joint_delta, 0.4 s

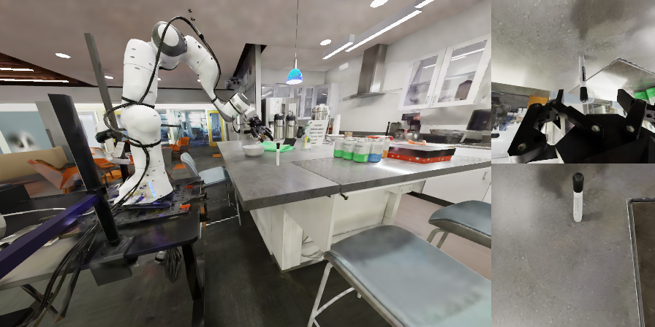R joints 31 13 -15 -120 -55 126 117, 606 32 135, 31 -64 -71, 90 44 0, 88. Camera 248 -709 229, 27 93 -27, 96 -29 -4

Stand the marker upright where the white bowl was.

done
